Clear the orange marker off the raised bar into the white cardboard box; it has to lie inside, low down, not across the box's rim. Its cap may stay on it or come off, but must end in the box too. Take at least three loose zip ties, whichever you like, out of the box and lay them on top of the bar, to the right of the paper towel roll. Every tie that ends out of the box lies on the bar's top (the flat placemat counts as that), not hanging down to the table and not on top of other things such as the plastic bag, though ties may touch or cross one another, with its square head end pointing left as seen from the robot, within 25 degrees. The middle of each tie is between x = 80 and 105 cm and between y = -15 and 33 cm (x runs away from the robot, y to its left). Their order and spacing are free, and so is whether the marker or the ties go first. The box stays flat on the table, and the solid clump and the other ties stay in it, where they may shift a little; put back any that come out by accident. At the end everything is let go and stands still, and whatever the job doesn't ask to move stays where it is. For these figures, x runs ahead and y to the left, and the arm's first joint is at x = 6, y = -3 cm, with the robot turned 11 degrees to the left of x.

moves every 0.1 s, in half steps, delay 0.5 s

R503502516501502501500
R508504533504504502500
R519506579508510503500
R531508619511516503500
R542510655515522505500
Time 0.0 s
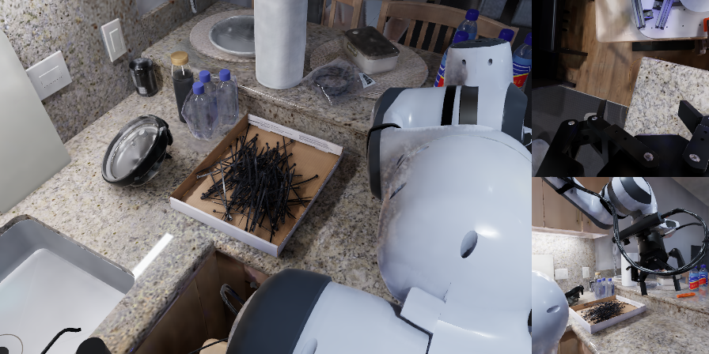C545 R587655359519595475407525528089e518570272

R548514677514524506500
R551516687514526506500
R555518692514526506500
R554518693515526508500
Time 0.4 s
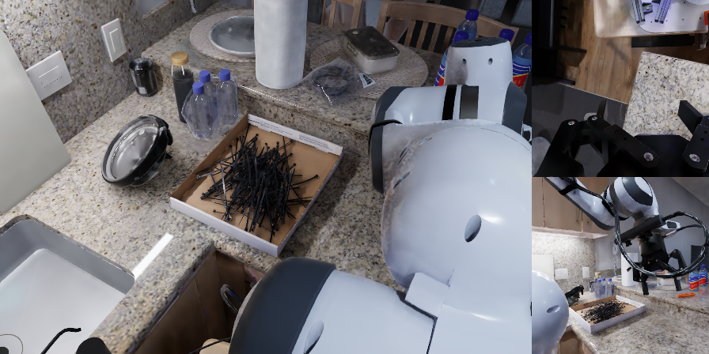C545 R589656369518596480408524532089e522567280

R554516693515526508500
R554516693515526508500
R555514694515528505500
R555514694515528505500
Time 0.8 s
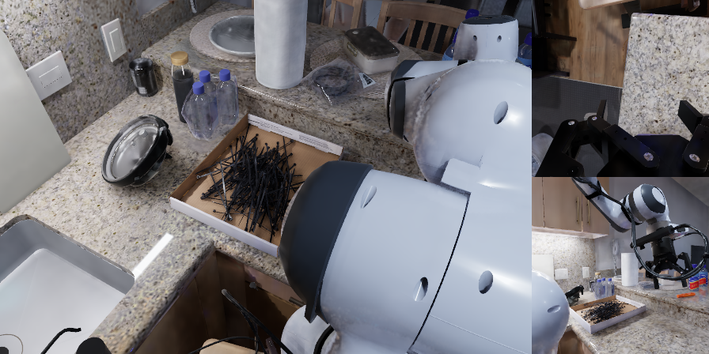C545 R596658393514598487412518543089e531563299

R555516694517526507500
R554516696517526507500
R557518696517526507500
R557518696518526505500
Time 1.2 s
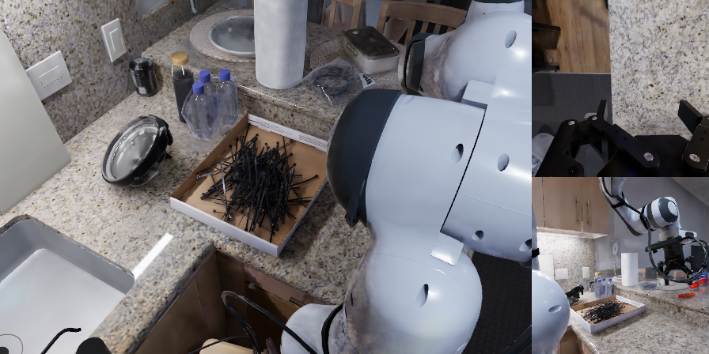C545 R602660416510599494416512553089e540564318

R557518696518526505500
R552516684517524507500
R549516673514522506500
R540514644511520506500
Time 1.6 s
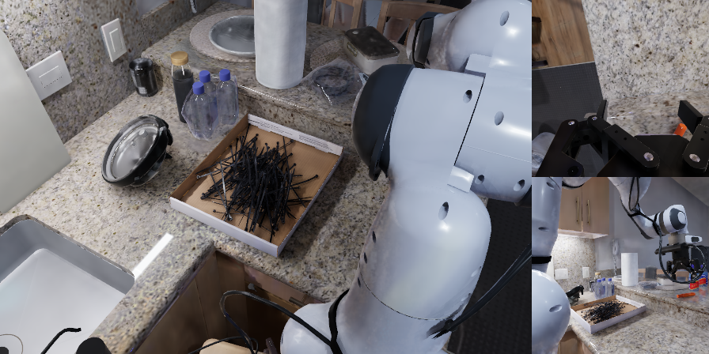C545 R609662442508600502423505564089e549571337

R534510622508516506500
R524506591505512506500
R517502568504510504500
R509500543501508504500
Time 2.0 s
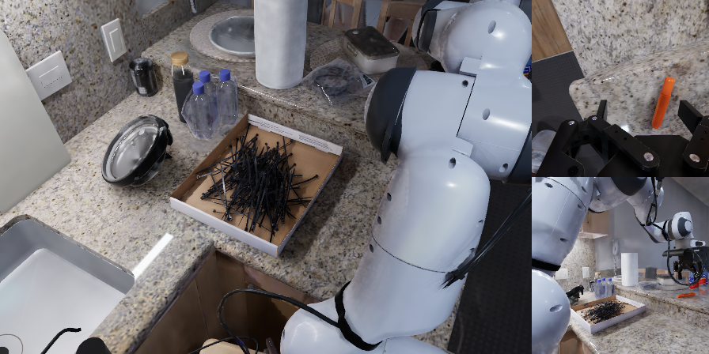C545 R617665470507599512432496573089e557585355

R504498526501506504500
R499498514
R497498505
R496498501
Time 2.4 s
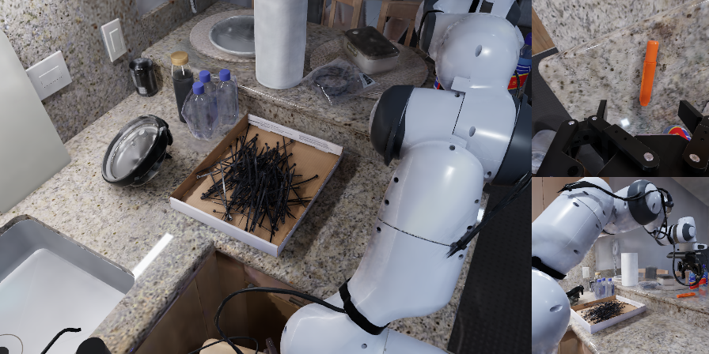C545 R621666482507599515435493576089e561597365

R494500500
R497500500
hold
hold
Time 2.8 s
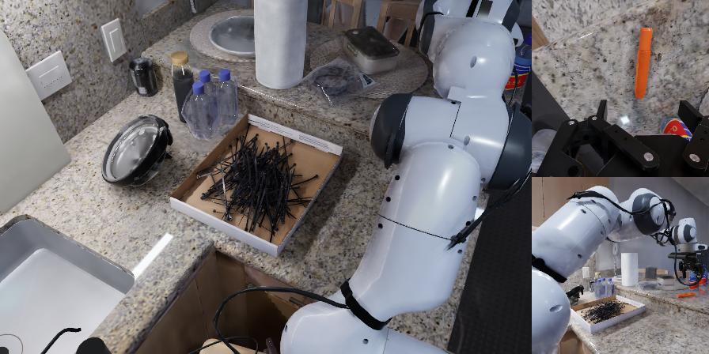C545 R621666485507599516436493577089e563601367

hold
hold
hold
hold
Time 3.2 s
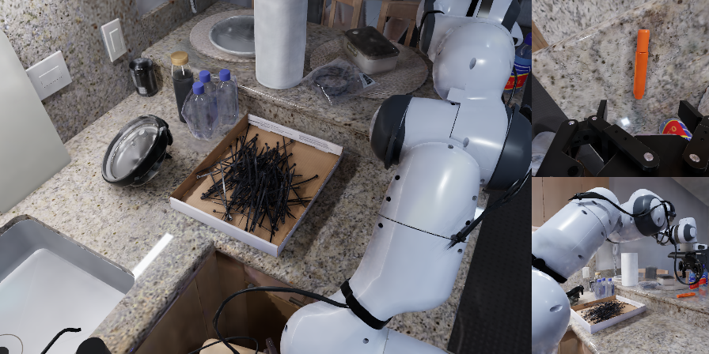C545 R620666485506599515437492577089e563602368

R489516499499498501488
R479532500496498501488
R467566500493498504467
R458596498488498505477
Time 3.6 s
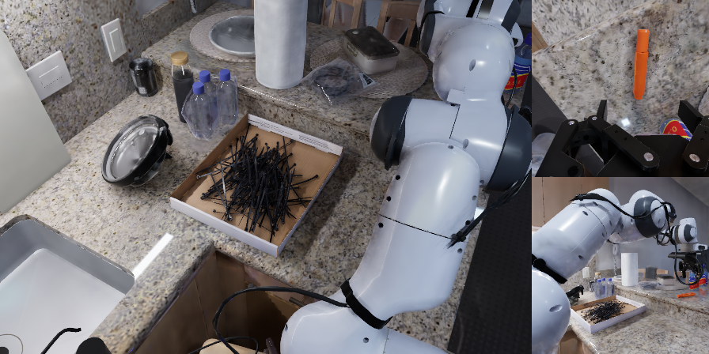C545 R621666485506599515437492578089e563602368

R462604496490498504472
R472602498494500500483
R486576499499500499492
R494552500
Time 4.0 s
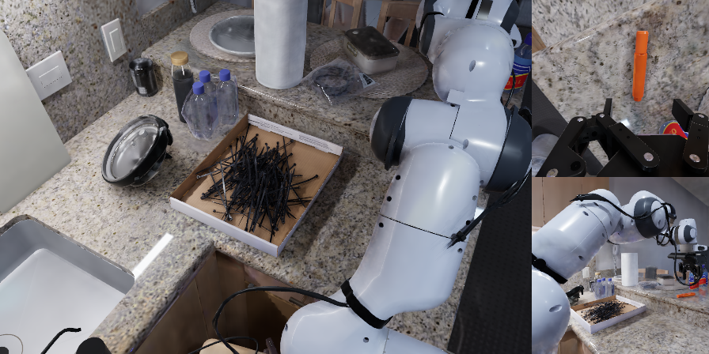C545 R619669485504599514437492577076e563603369

R499526499
R499510499
hold
hold
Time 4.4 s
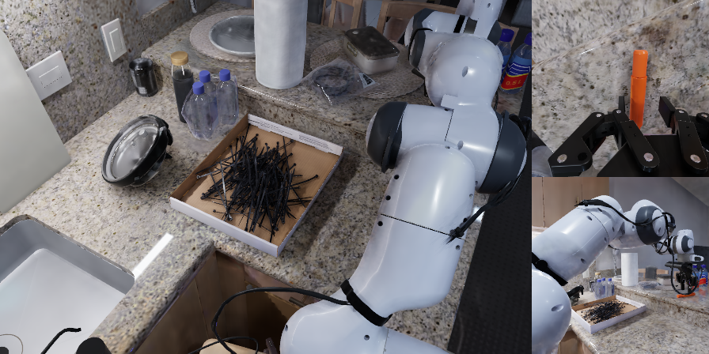C545 R614685485501600509437494577047e563607371

hold
hold
R498502494
R495502491
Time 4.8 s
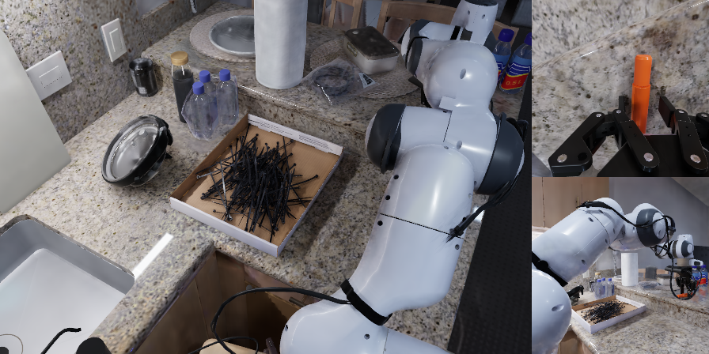C545 R614687485501600509437494577047e563608372

R495500488
R496498490
R500498492
R504500496
R504502499
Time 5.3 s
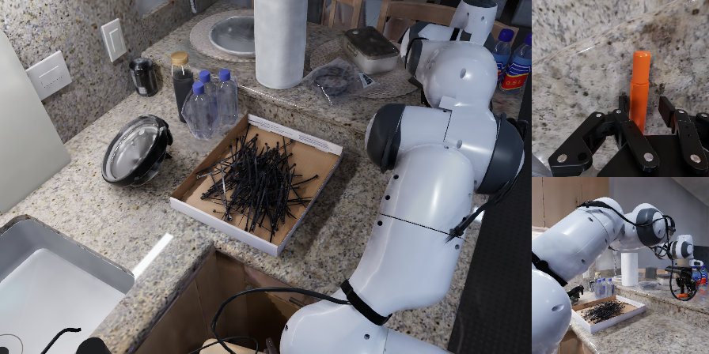C545 R614688486502599510437493577047e563607371

R504502502
R503502503
R503502503
R503502503
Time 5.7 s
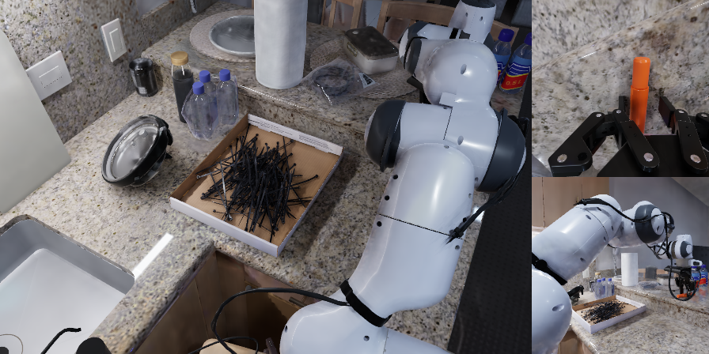C545 R613687484502599510437493577047e562605371

R503502503
R503502503
R503502503
R503502503
R503502503
R503502503
R501502504
R501502504
R500500503500500500460
R499500501500500500460
R500498500500500500460
R500498500500500500467
R500498500500500500478
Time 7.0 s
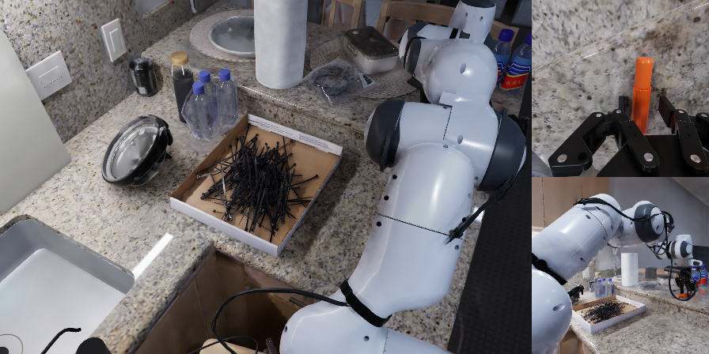C545 R614687484502600509437494577047e562605370

R500496500500500500479
R494478500500500500479
R489460499500500500479
R449432497500492500490
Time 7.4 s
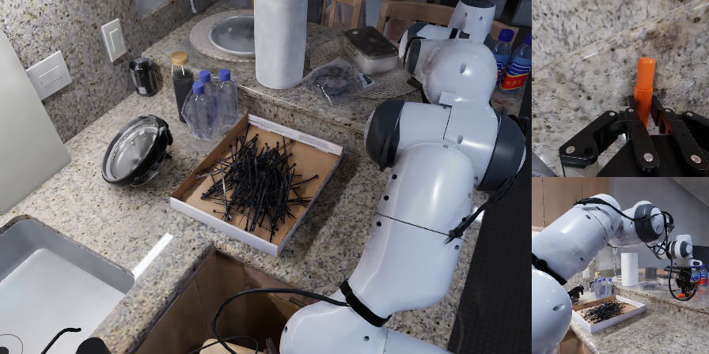C545 R614687484503600509437494577021e562605371

R410408489499484501490
R358424479497472503490
R322452465494460502490
R303482453494452502490
R302500449496448501490
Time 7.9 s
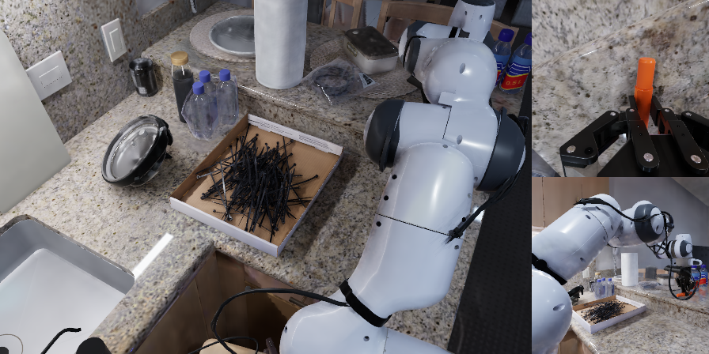C545 R613685486503599511436494577021e560603370

R306508448496448501490
R312508445497448500490
R315504448497446500490
R317502451499446499490
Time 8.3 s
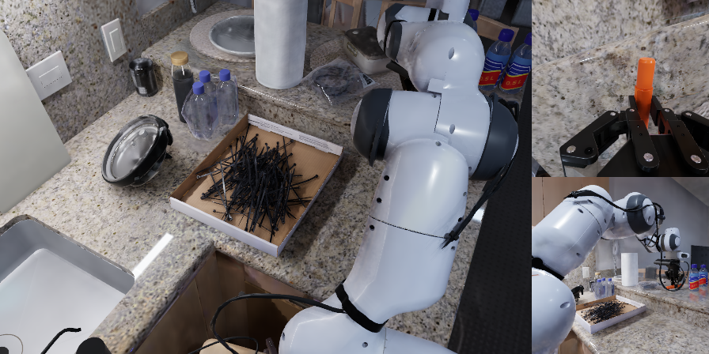C545 R587676488501599512424493564021e552595367

R330500453500448500490
R341500457500452500490
R371498460500458500490
R396498464500464500490
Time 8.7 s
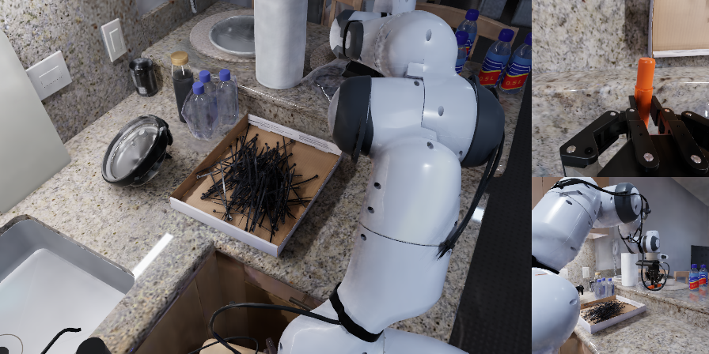C545 R561678486498599510412494547021e545588363

R431496470500472500490
R456494475500478500490
R481492479501486499490
R496492480501490499490
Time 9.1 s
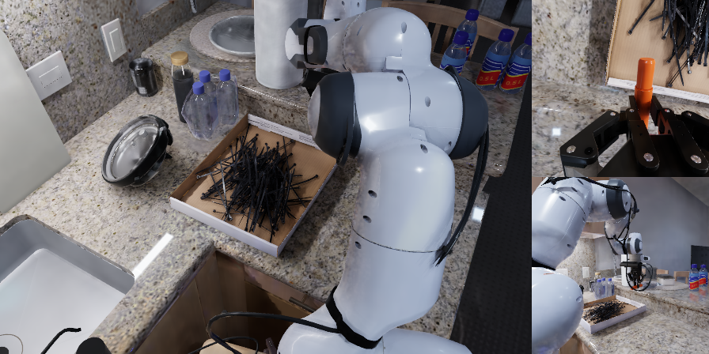C545 R534679483496599509404494526021e538585361

R501492480501492499490
R501490480500492500490
R501490480500492500490
R501490480500494500490
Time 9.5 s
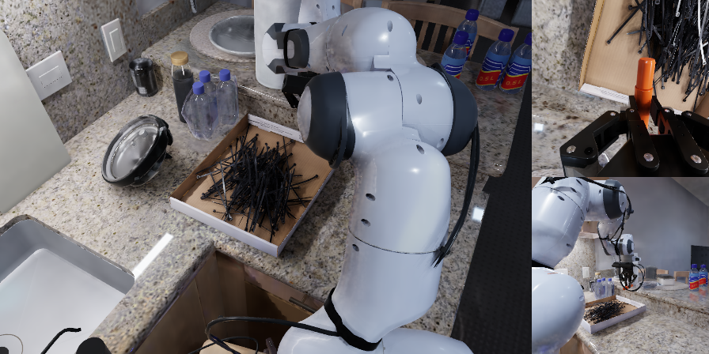C545 R524680481495599509402494516021e536584360

R500490482
R501492486
R500496492
hold
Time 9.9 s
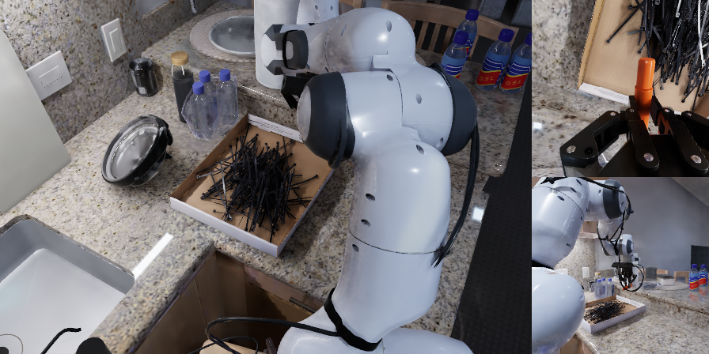C545 R524680481495599509401494515021e535584359

hold
R497504503
R496502504
R497502505
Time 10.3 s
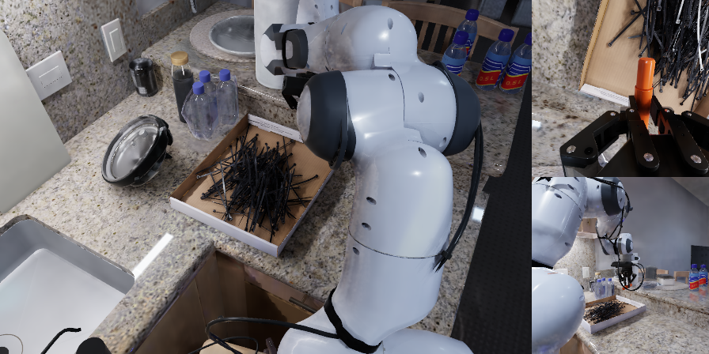C545 R524678479496599509401495513021e535582358

R497502505
R498502504
R498502504
R498502504
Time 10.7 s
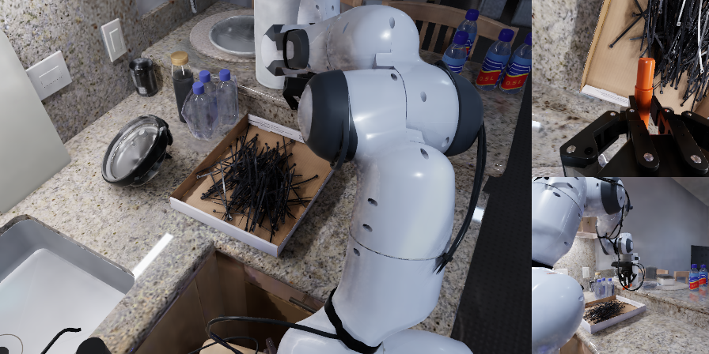C545 R524679478495599509401494513021e536582357

R498502504
R498502504
R498502504
R498502504
R500502506
R500500506
R500500506
R500498503
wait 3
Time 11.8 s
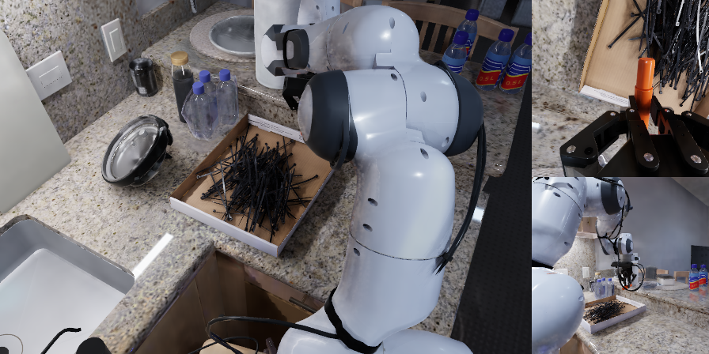C545 R524679478495599509401494513021e536582357

hold
hold
R499518499499492499490
R499534499499484499490
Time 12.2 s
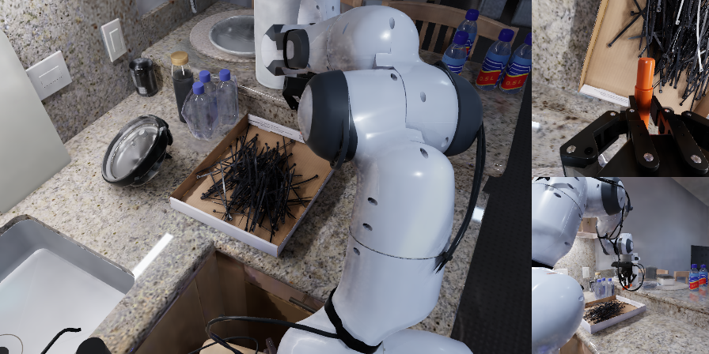C545 R524679479495599509401494513021e536582358

R499578501499464499490
R498616507500446500490
R501640507500450500490
R504648504501462499490
R507628502503476497490
R504604499502486496490
R504568496502492496490
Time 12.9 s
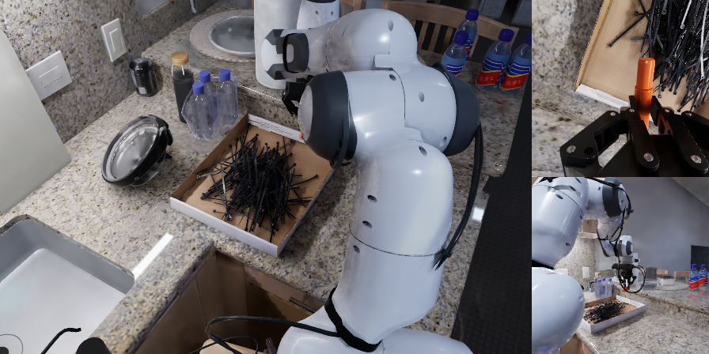C545 R523686479493599507400493499021e536585361

R504540496503494495490
R506524498503496495490
R506518498503496495490
R507514496503496495490
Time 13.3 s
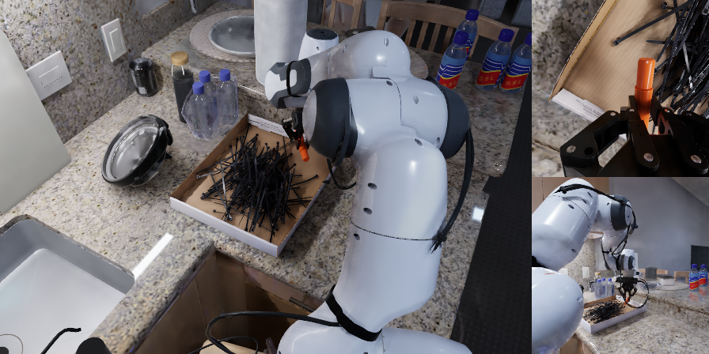C545 R523708480491599506402492485021e538592368

R507514496503496495490
R506508495503496495514
R507504493502496493514
R507502493502496493514
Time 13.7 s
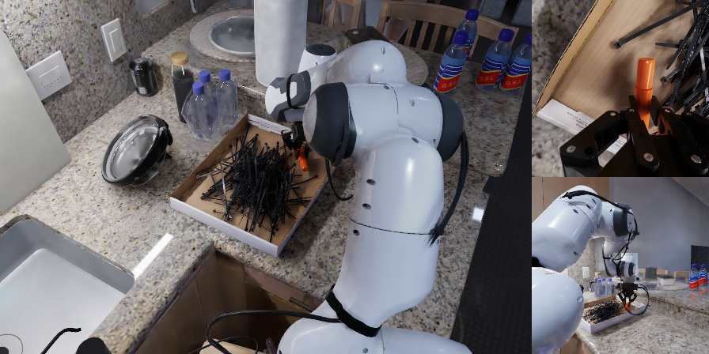C545 R523714481490599506402491484021e539596370

R507500493500496494507
R507500493500496494500
R505500493
R502500493
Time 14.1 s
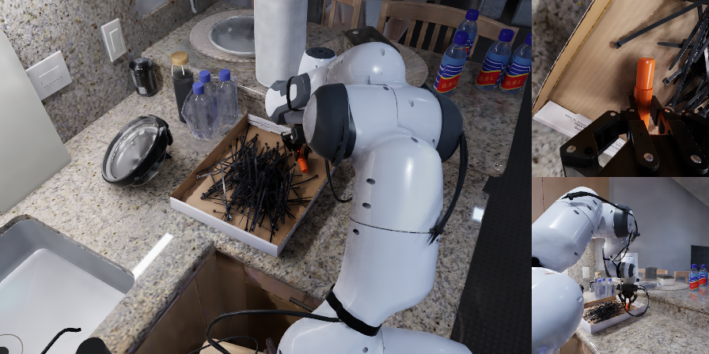C545 R523715481490599506402491484028e539596371

R502500493
R500498494
R499496496
R499496496
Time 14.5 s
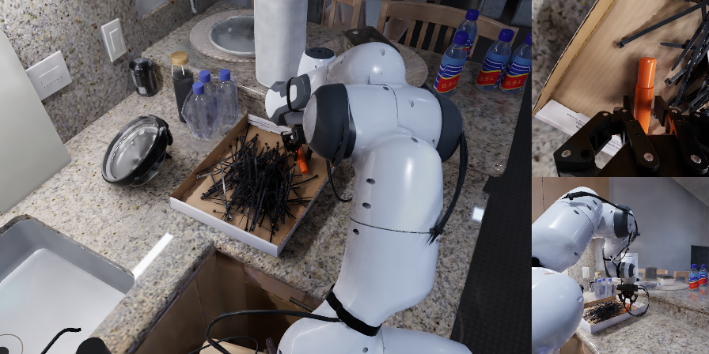C545 R524715481492599506402493482035e539596371

R500496497
R500496497
R500496497
hold
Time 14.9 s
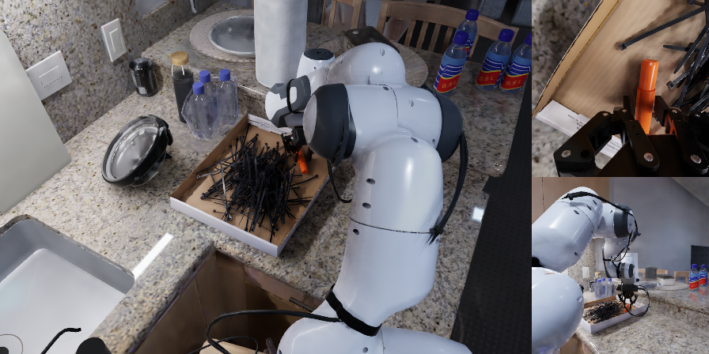C545 R524716480493600506402494481035e539596370

hold
hold
R500482500
R499464501
R492418494
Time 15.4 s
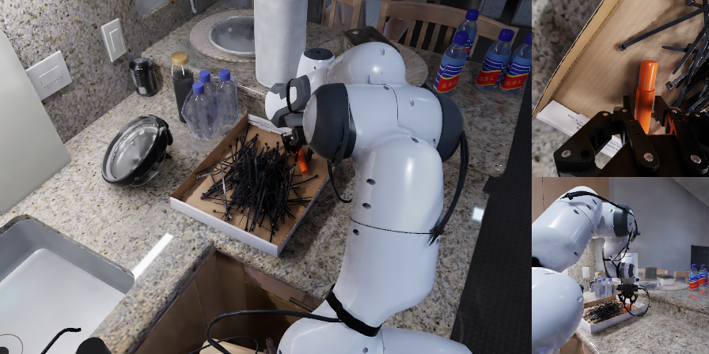C545 R524715480493600506402494481035e539596370

R484378485
R450366453496504501493
R421370423494506500493
R387414391489508499490
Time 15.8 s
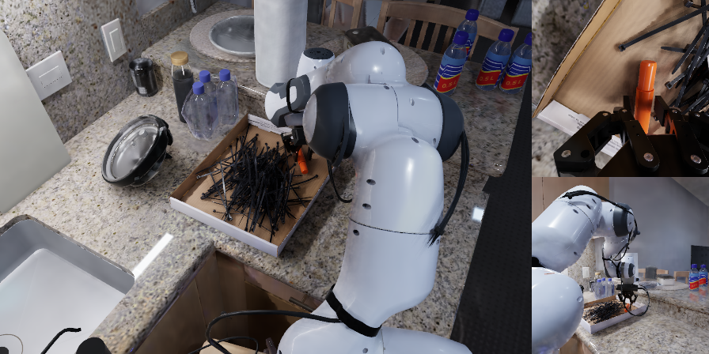C545 R524713481493599508402494482035e538593368

R367456372486512496495
R367488372485512495494
R378504378485512495500
R405506400488510495500
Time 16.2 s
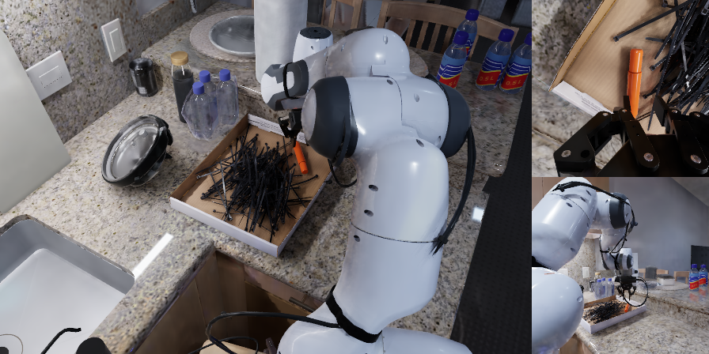C545 R519696479494599509402496483030e536587363

R428502419489510497500
R458498444492508497500
R474496462493506495500
R490494477495504497500
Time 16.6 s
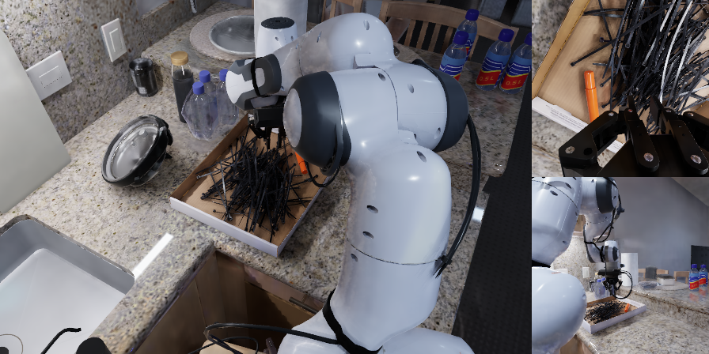C545 R497691462496600504401497488022e530579354

R498494489
R502494493
R502494496
R503494497
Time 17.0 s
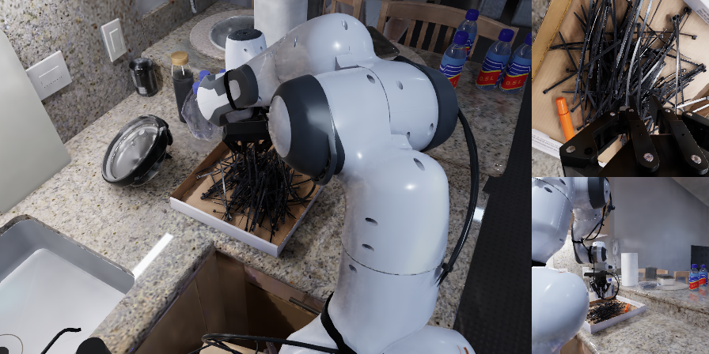C545 R487692452498600501400498492022e526576350

R503492497
R501492499
R500494503
R498496504
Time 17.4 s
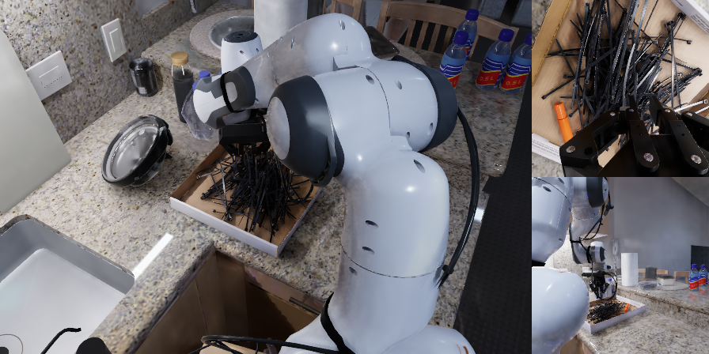C545 R486692451498600501400498493022e525576349

R497498505
R497500505
R497502505
R496504504
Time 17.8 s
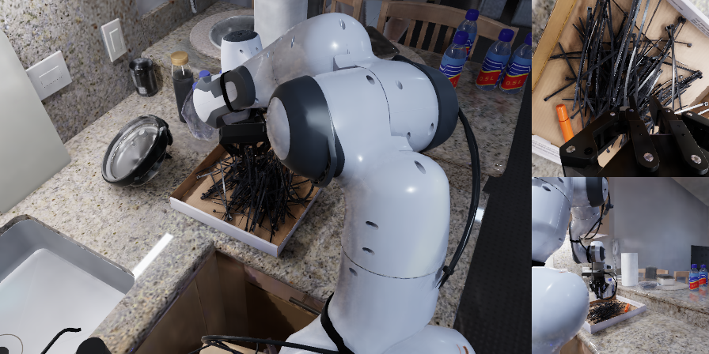C545 R487692450499600500400499493022e525576349

R497504503
R497506503
R498506504
R498506504
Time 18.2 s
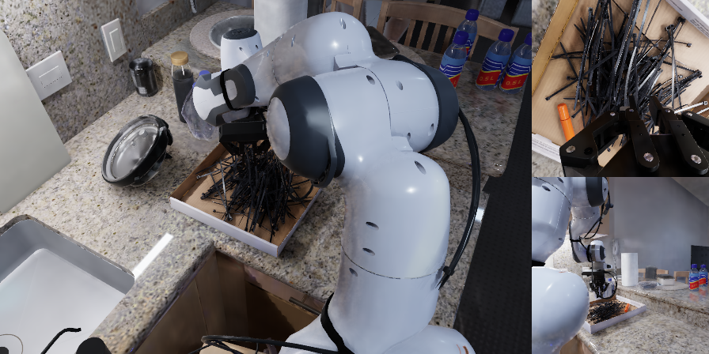C545 R487691450499600500400499493022e525576349

R498504504
hold
hold
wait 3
R503528492
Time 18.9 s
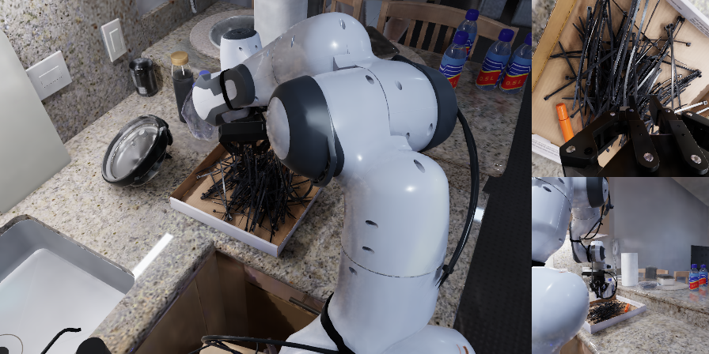C545 R487692450499600499400499493022e525576349

R504556483
R504572483
R502576487
R502562493
R503546497
R503528500
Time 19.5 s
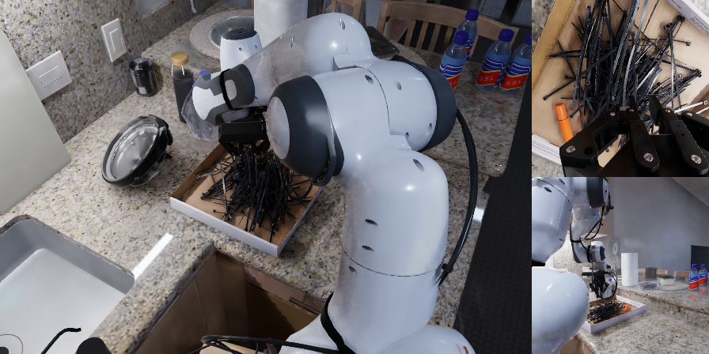C545 R487695449499600498400499493022e525577351

R504516502506502500500
R506508500506502500500
R506502500506502500500
R506500500506502500500
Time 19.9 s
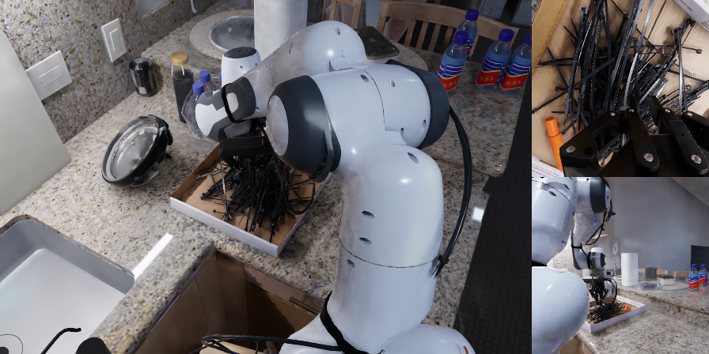C545 R486703448499600497400499492022e525579353

R506500500
R506500498
R506498495
R505496493501500499478
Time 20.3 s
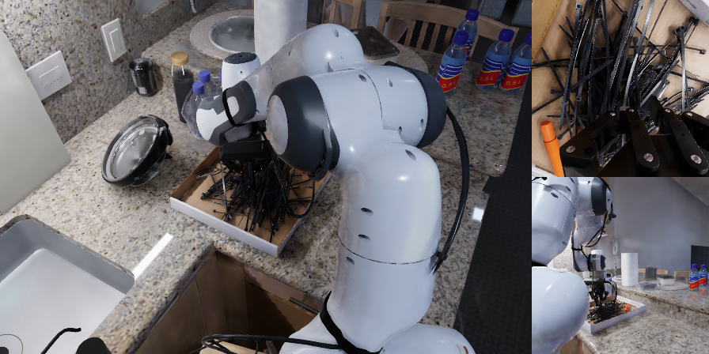C545 R486705448499600497400499493022e525580355

R503492495501500499478
R502492496501500499481
R500494497501500499492
hold
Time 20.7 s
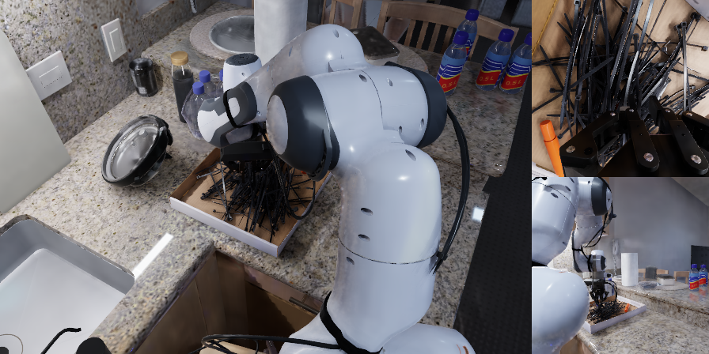C545 R486706449498600499400498493022e525580354

hold
hold
hold
hold
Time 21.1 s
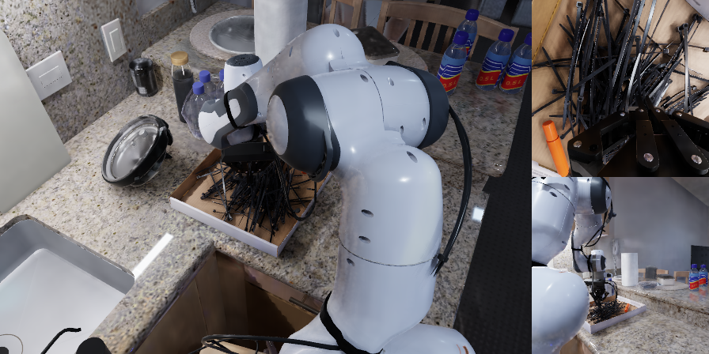C545 R487705448499600499400499493003e525579354

hold
hold
hold
R499500501
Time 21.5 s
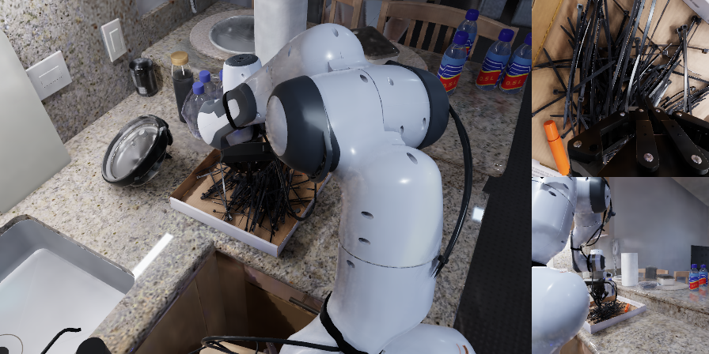C545 R487704448499600500400499493003e525579353

R499500499
R500498494
R501496486
R503492476
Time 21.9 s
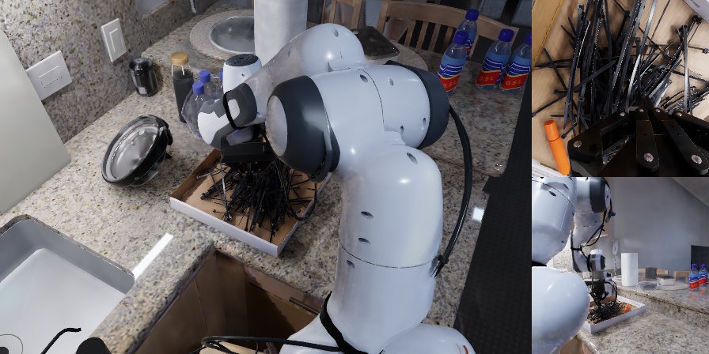C545 R487704448499600500400499493003e525579353

R504486472
R504480472
R503470476
R501462483
R498442486
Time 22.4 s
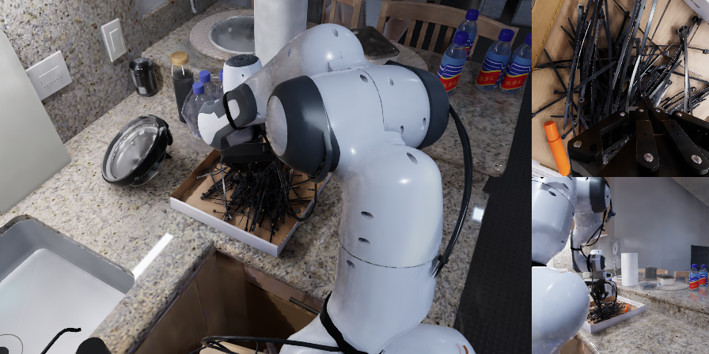C545 R487705447499600499400499493003e525578352

R498424486
R498404483
R497390481493500504497
R495402483493498504497
